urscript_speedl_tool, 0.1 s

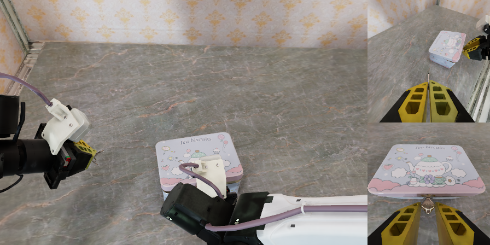R 34 623 300, -11 70 70, 99 -2 16, 23. L -189 528 345, 63 62 46, 59 0 -81, 0. Camera 697, -1 78 62, 100 2 0

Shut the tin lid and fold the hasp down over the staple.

speedl(in_tool([-0.025, 0.003, 0.018, 0.00, 0.00, 0.00]), a=5) # right
rq_move(207) # right
speedl(in_tool([0.000, 0.000, 0.000, 0.00, 0.00, 0.00]), a=5) # left
rq_move(255) # left
